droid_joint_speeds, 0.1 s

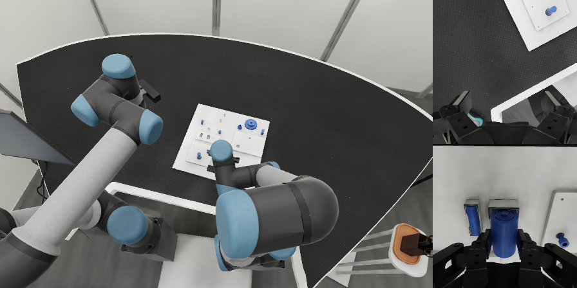R joints -164 -88 147 -167 -99 205, 345 -53 54, 34 -7 -94, 19 98 0, 31. L joints -203 -116 117 -89 -90 17, 326 259 295, -3 2 -100, -64 -77 0, 85. Camera -124 -36 1061, 47 2 -88, 9 -100 2

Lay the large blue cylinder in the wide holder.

[0.00, 0.07, 0.02, -0.09, 0.00, 0.00, 1.00, 0.00, 0.00, 0.00, 0.00, 0.00, 0.00, 0.00]
